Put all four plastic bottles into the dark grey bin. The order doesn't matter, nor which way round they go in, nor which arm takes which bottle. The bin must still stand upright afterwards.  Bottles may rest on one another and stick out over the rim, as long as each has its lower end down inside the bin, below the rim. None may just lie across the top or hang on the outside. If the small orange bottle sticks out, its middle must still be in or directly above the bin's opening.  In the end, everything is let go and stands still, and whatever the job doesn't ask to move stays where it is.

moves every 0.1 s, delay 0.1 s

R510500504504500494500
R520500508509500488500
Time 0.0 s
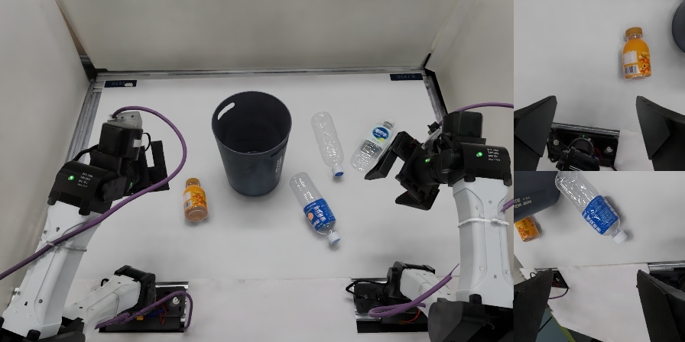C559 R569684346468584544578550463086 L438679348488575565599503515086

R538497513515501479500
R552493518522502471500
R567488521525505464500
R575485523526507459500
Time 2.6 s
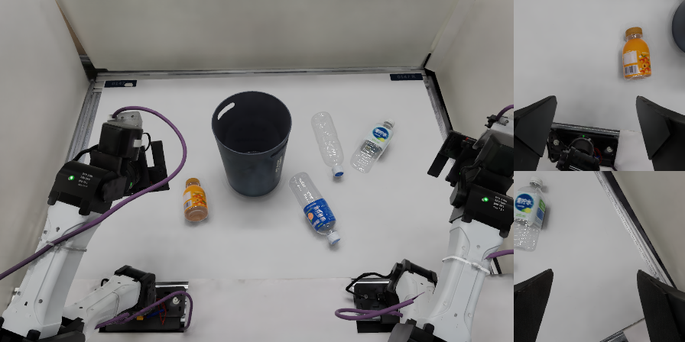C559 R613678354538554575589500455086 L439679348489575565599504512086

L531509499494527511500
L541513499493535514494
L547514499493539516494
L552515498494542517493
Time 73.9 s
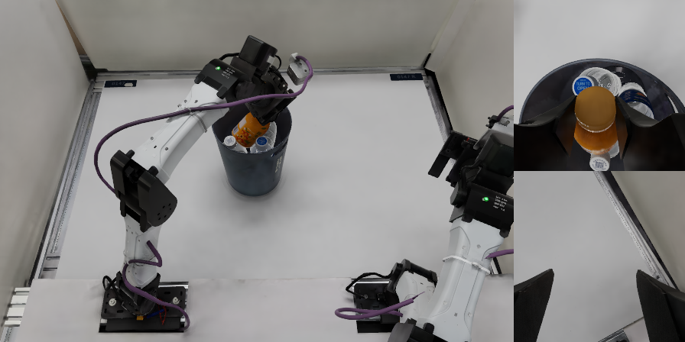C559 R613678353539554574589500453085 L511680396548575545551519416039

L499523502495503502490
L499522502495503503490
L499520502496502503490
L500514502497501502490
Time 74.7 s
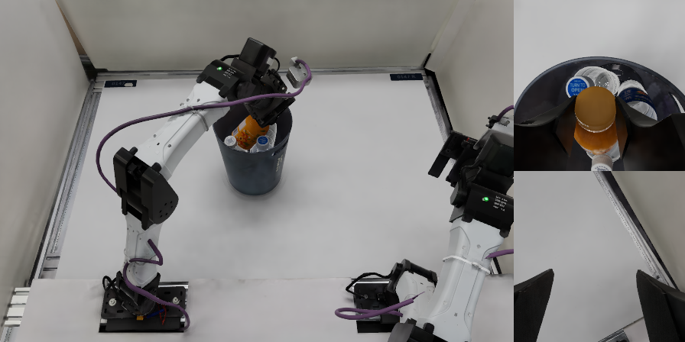C559 R613678353539554574589500453085 L511684397548577542548516414039

L499503500500500501490
L499499500
L499499500500500500520
L499499500500499500520
L499499500500499500520
L499496500
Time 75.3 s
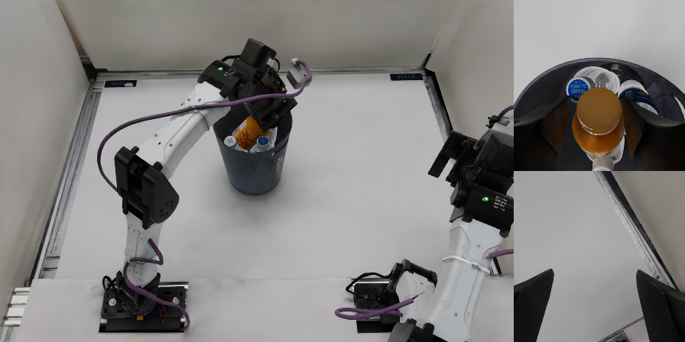C559 R613678353539554574589500453085 L511687397548578540548515413058

L499489499
L499489498
L500489498
L499489498
L499489498
L496487499503497500500
L494484499503495502500
L491477501506492503500
L488469503507490503500
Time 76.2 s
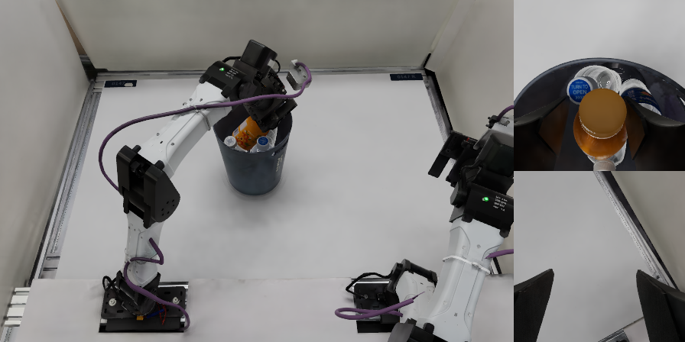C559 R613678353539554574589500453085 L509686398545579542550517415058

L492458506511489501500
L496450506514489499500
L494443504515489494500
L488440501515489490500
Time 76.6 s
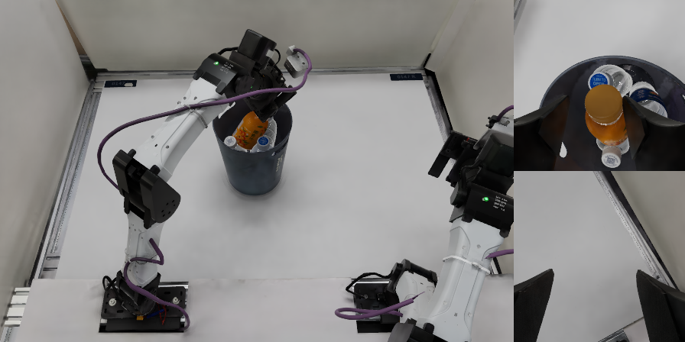C559 R613678353539554574589500453085 L509674400542573554556526422058

L471450494512488487500
L458456488511486485500
L448470482509485484500
L447476486509484482500
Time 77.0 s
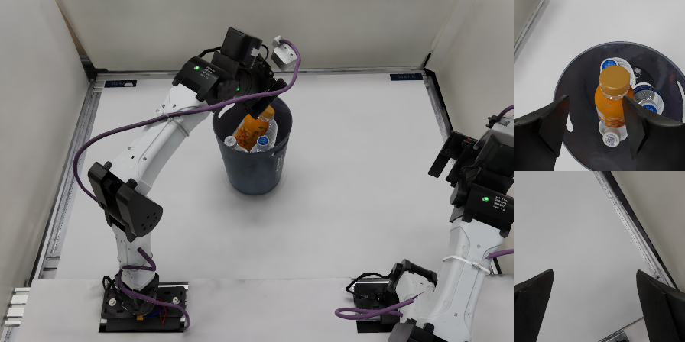C559 R613678353539554574589500453085 L498665394542565563566525430058

L449485486510484481507
L450491485510485480507
L451495484511486480512
L453494483512487481508
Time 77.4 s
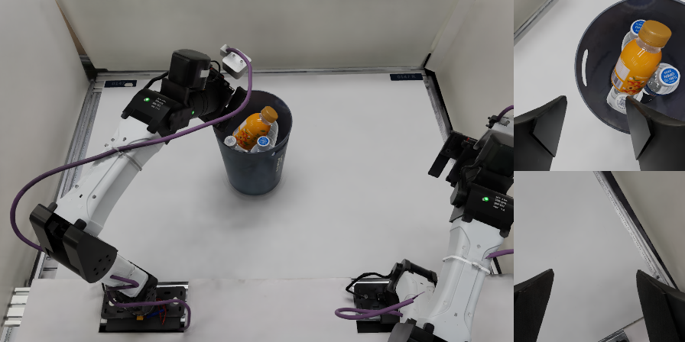C559 R613678353539554574589500453085 L478666386538556574581519444066

L462494486512489483512
L470497489511491486508
L481499494508493490512
L487503498506495493508
